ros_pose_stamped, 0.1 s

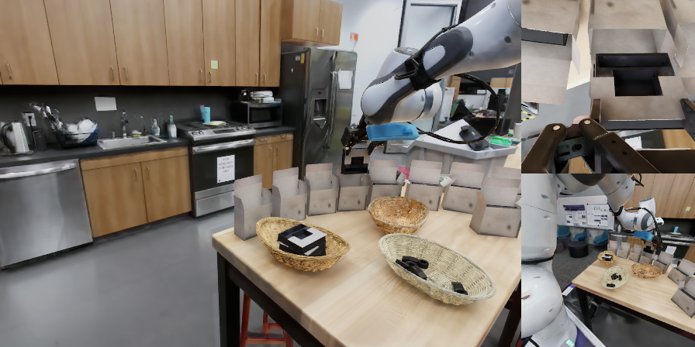R 721 -191 205, 50 -17 -85, 32 95 0, 73. Camera 77 516 423, 84 -45 -31, -47 -88 1
pose: {position: {x: 0.7211, y: -0.1909, z: 0.2050}, orientation: {x: 0.156, y: 0.950, z: -0.043, w: 0.269}}
gripper: {position: 0.0732}

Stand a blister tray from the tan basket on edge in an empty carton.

pose: {position: {x: 0.7384, y: -0.1935, z: 0.1815}, orientation: {x: 0.149, y: 0.953, z: -0.022, w: 0.264}}
gripper: {position: 0.0622}
